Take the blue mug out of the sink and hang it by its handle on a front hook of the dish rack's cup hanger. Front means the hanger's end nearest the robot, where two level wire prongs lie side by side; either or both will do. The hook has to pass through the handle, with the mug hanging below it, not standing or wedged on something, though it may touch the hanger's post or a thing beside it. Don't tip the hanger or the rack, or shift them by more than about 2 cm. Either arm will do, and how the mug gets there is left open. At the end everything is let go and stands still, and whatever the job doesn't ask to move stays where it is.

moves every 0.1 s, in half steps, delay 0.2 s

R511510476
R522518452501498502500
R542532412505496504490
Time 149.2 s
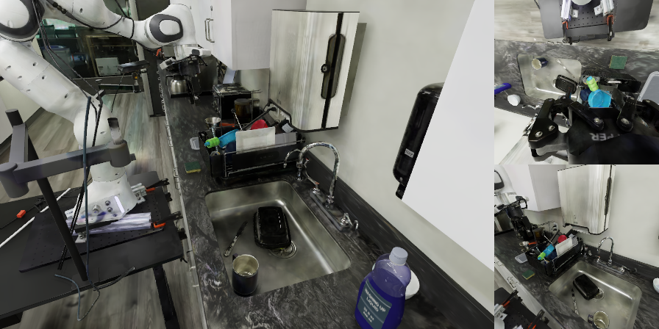C531 R454588514513597480465524591088e351508454

R560542380506492502490
R572550352508490502484
R571554342508490502493
R570556339508490500487
R569556341506490500493
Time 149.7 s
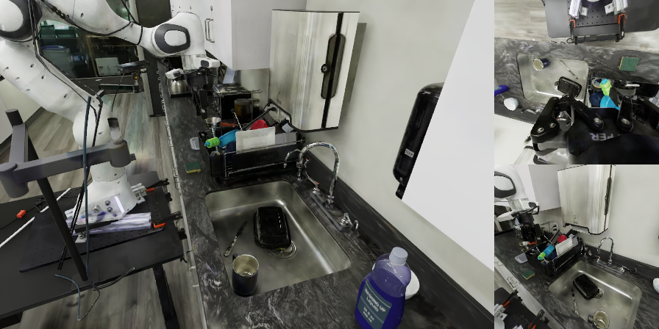C531 R463595497509598483462519590074e353508453

R568562345506490502488
R571568350505490504494
R574578353505490506489
R580586353505490506494
R580594353502490507490
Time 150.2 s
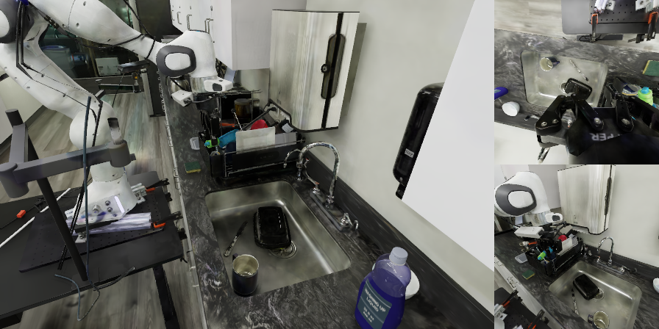C531 R474606467508599490457513590058e357507451

R582596353502490507495
R584600354500490506492
R586604356500492506500
R584612362502492507494
R584620368504494507500
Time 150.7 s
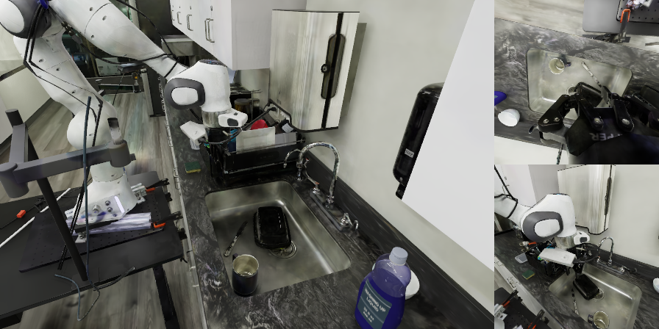C531 R486623440506600495452508588046e377503452

R584628370502494507500
R581634372502494507500
R578642375500492506500
R576648381500492506500
R570640397501494504500
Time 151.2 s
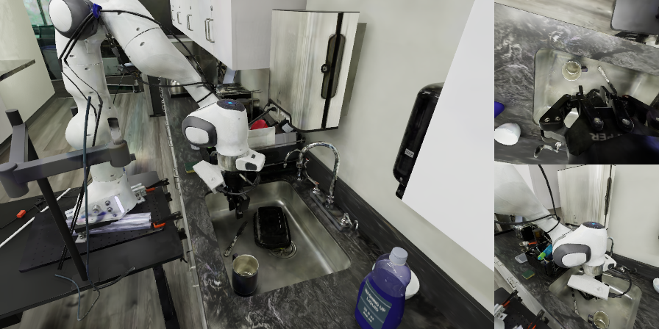C531 R497644417503600499449503586042e408508454

R565630413503496505500
R554598435
R547570453
R537536473
R528514489504498495500
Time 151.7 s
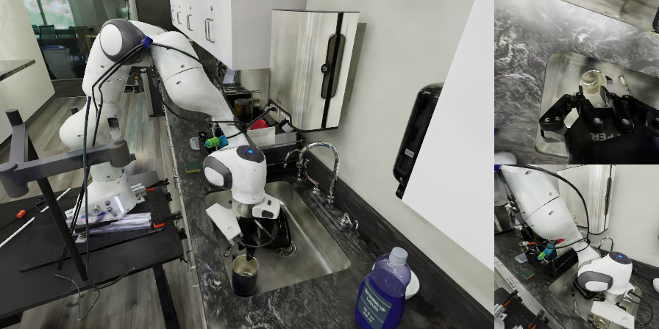C531 R505667400498600498447500585042e433523451

R521500498504498495500
R518496501504498495500
R514496502504500495500
R512498501506500495500
R510498501
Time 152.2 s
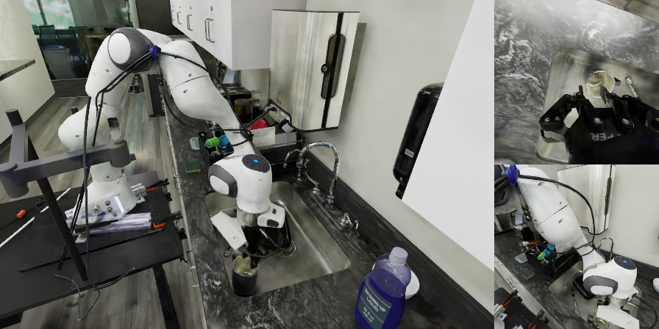C531 R507671397498600498446500584042e437527449

R506500500
hold
hold
hold
hold
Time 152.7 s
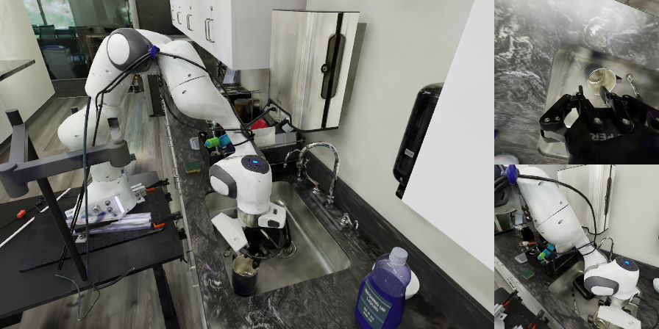C531 R509670397500600500446500584042e438528448

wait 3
R499522498
R499544496499502502500
R500574494
R503594490
R508602488
R508600486497502497500
R510580486
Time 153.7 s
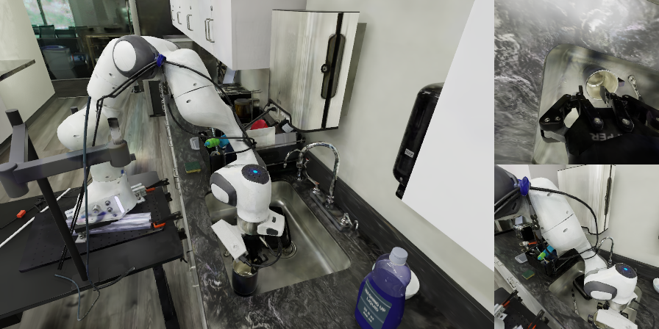C531 R508679398499600502447498585042e441532447

R512560489
R511534491497500497495
R512514493497500497495
R512504493497500497492
R510500495
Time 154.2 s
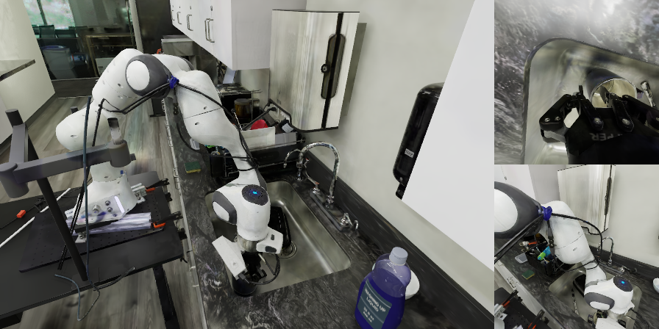C531 R508693397498600502447498585040e447541444

R507500496
R506500495
R504500495
R504500495
R504500495
hold
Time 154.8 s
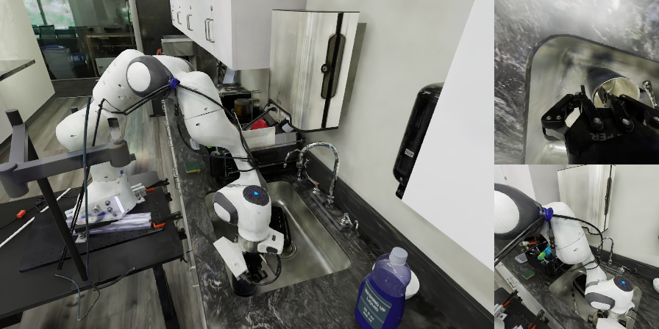C531 R508693397499600501447498585034e448542443

R500502500499500498466
R500502500498500499466
R498500501500500500468
R496500501500500500483
R496498501500500500495
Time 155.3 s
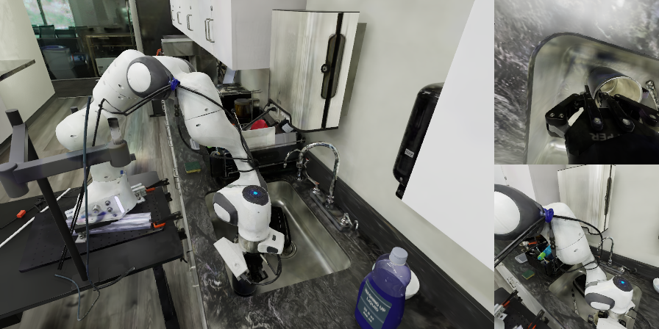C531 R509693396500600500447500585011e448542443

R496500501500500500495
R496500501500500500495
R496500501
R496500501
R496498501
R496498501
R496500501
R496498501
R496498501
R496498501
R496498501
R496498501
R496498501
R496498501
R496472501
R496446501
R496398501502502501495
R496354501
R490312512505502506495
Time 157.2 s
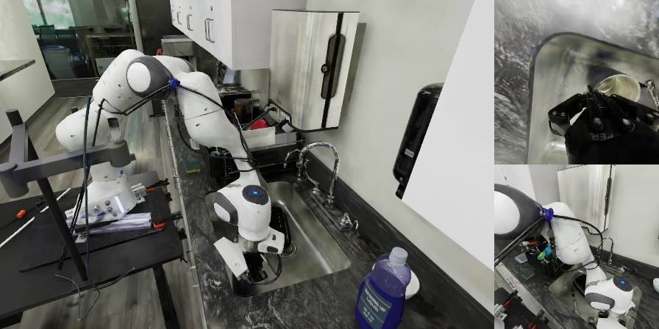C531 R510692396501600500447500585006e447541444

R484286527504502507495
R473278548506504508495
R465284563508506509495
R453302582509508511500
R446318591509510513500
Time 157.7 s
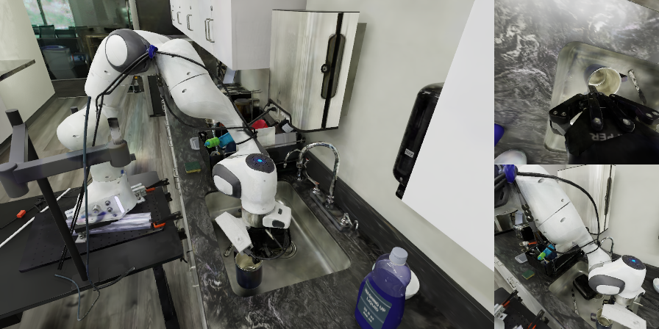C531 R512664397501600502448498586001e435526447

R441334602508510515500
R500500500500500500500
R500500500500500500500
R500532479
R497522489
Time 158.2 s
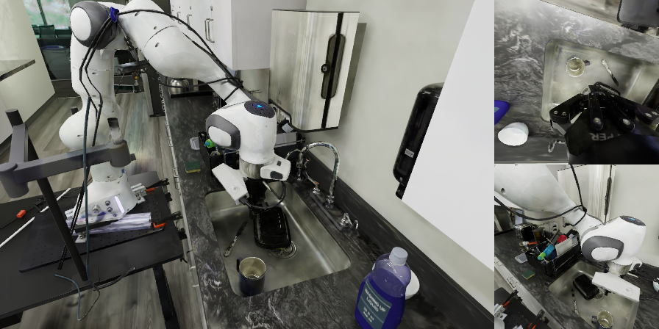C531 R509637409500600509451492587000e418512452

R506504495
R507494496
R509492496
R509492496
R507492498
